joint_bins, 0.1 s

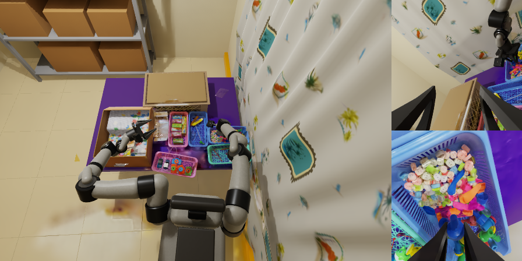R joints -80 3 -113 -41 58 31 -36, 553 -138 81, 16 -7 -99, 94 -29 17, 18. L joints -36 92 -52 -102 28 -67 -9, 414 265 362, 55 -83 8, -54 -42 -73, 52. Camera -118 8 1329, 48 2 -88, 9 -100 2

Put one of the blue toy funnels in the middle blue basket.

127 121 129 124 129 133 135 36 128 128 128 128 128 128 128 149
